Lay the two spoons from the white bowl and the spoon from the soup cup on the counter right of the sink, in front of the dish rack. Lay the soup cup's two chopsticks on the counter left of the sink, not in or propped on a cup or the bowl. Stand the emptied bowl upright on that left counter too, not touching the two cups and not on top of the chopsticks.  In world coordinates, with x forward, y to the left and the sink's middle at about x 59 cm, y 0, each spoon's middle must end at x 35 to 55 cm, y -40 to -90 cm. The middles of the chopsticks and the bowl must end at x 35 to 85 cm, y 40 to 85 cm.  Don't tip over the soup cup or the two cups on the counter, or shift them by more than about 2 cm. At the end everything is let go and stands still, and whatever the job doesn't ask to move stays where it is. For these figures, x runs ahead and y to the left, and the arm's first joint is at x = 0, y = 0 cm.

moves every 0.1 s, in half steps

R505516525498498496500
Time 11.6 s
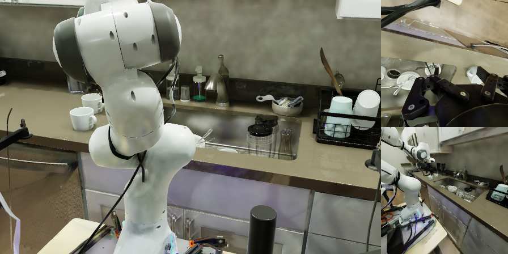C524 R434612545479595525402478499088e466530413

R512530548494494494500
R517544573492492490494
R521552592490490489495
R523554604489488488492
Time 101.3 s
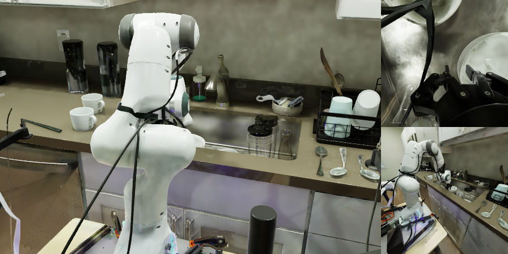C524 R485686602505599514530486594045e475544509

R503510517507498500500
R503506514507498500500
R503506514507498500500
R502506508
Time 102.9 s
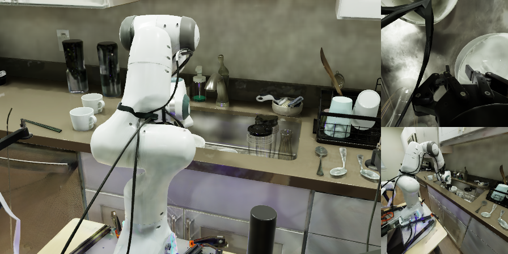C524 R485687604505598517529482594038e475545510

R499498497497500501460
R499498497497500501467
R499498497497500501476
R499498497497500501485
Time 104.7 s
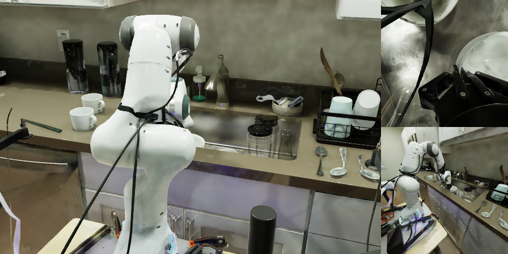C524 R485687604505599516530483594007e475545510

R497450498
R494428498
R493408503
R476382501504498501493
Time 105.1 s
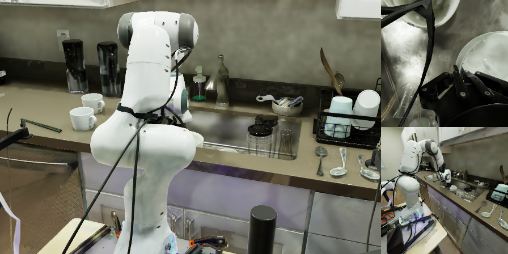C524 R484682603505599514529485595007e474542506

R460366495504496501493
R443356489506492502493
R432352484506492502493
R425356480507490500493
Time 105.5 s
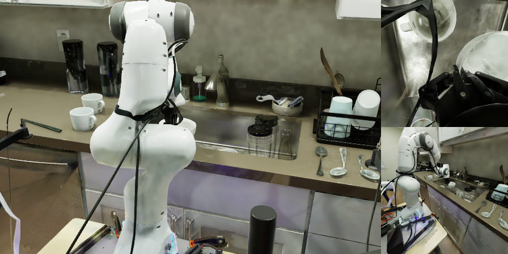C524 R475664603504599514525486596007e471534497

R423360479507492500493
R422370480506490502493
R423380483506492502493
R425390487506490502493
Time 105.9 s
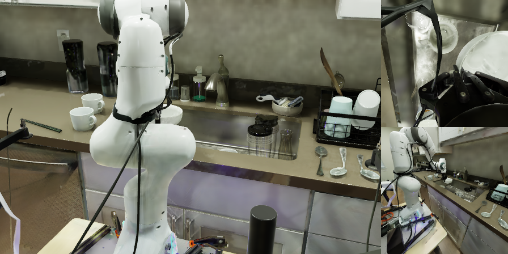C524 R462647599503599514518486597007e468528485

R426400490506488502493
R422406492506488502493
R420408495506486502493
R415408499508486503493
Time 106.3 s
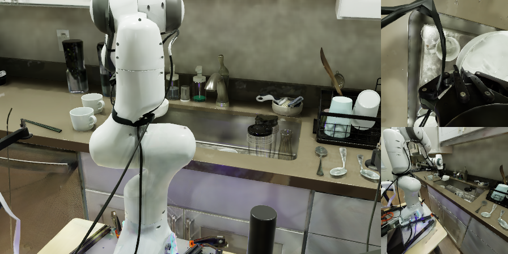C524 R449636595502599513510486599007e465525478

R414406504508486503493
R412404507508486503493
R414404508508486503493
R412404510508486503493
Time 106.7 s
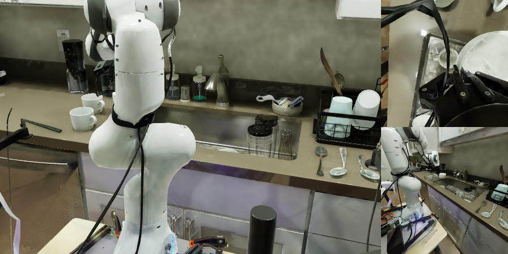C524 R434626592501599514501486599007e464523473

R411404511508486503493
R414410515506486502493
R415418516506486502493
R435434522507490504493
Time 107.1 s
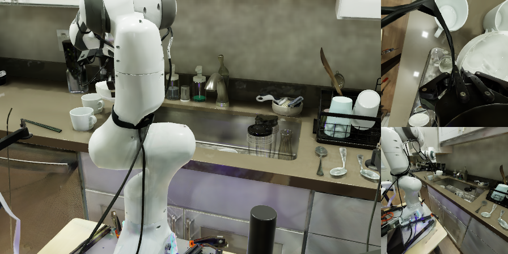C524 R421616590500599514492486599007e462523471

R435442527507490504493
R430448531507490504493
R443456532505492503493
R432462539505490503493
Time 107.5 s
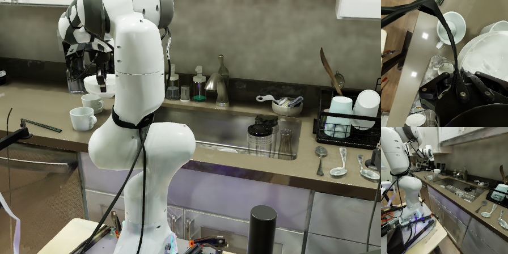C524 R412611589499599514486485598007e460523471

R426468545505486503493
R416474552505484503493
R408480557505482503493
R405486562506480502493
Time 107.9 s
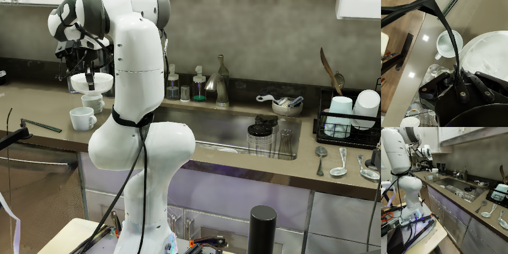C524 R400610589497599514479486597007e458525476

R404490566506480502493
R405492569506480502493
R405494569506480502493
R406494570508480503493
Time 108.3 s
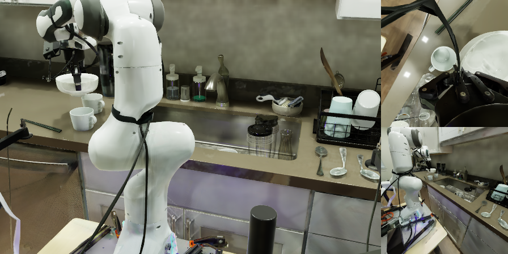C524 R386611592495599513469486594007e454528484

R406496570508480503493
R411498571508480503493
R414502570506480502493
R417510572506482502493
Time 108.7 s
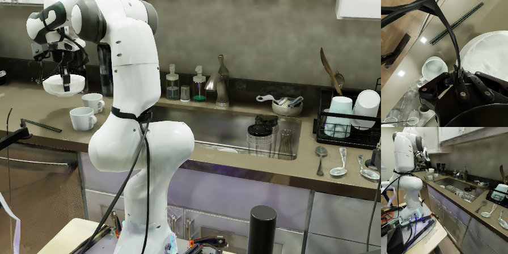C524 R374613596494599513459486590007e449533491

R417516575505486503493
R421530580507492504493
R426542583507496504493
R434552586508498503493
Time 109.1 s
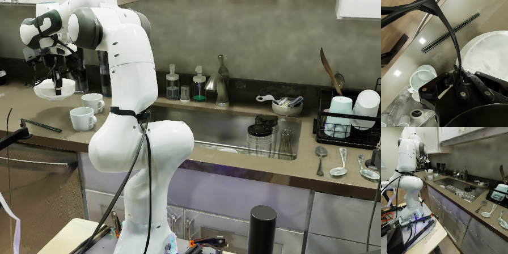C524 R364620601493599512454486588007e444541499

R441558586508500503493
R458540575508502503493
R466536571508504503493
R471528567509506504493
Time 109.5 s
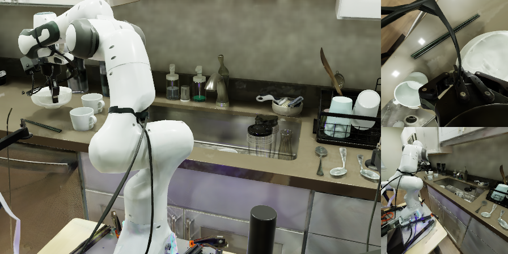C524 R358629605493599511452487587007e439548506

R474524562509506504493
R478512555509506504493
R483512551509506504493
R487510546511506502493
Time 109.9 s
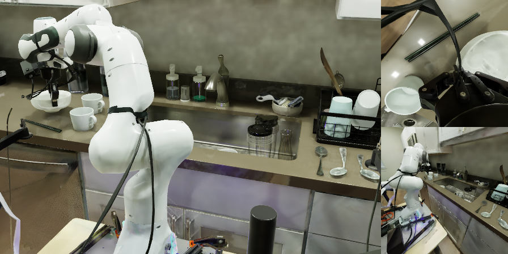C524 R356634607493599510453488587007e437552509

R490510544511506502493
R490512544512506503493
R490508544511504505493
R490508544511504505493
